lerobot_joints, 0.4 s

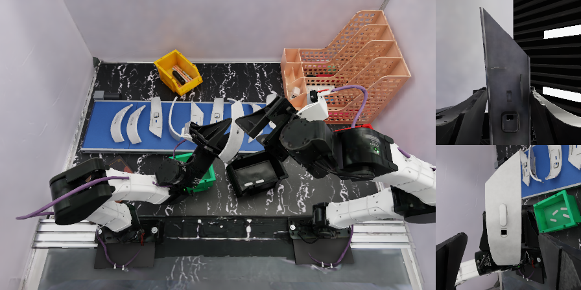R joints 81 63 90 -63 46 87, 138 -56 405, 81 43 -40, -5 -63 -78, 79. L joints -68 79 27 85 -24 -107, 170 -14 368, 67 -55 50, 1 68 73, 47. Camera -203 36 946, 49 -2 -87, -2 -100 1
{"right_j1.pos": 80.8, "right_j2.pos": 62.7, "right_j3.pos": 89.8, "right_j4.pos": -63.4, "right_j5.pos": 46.5, "right_j6.pos": 87.0, "right_grip.pos": 89, "left_j1.pos": -67.8, "left_j2.pos": 79.3, "left_j3.pos": 26.8, "left_j4.pos": 85.0, "left_j5.pos": -24.1, "left_j6.pos": -106.7, "left_grip.pos": 52}

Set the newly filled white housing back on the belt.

{"right_j1.pos": 80.8, "right_j2.pos": 64.0, "right_j3.pos": 85.9, "right_j4.pos": -58.3, "right_j5.pos": 46.1, "right_j6.pos": 86.4, "right_grip.pos": 90, "left_j1.pos": -67.8, "left_j2.pos": 79.3, "left_j3.pos": 26.8, "left_j4.pos": 85.0, "left_j5.pos": -24.1, "left_j6.pos": -106.7, "left_grip.pos": 3}
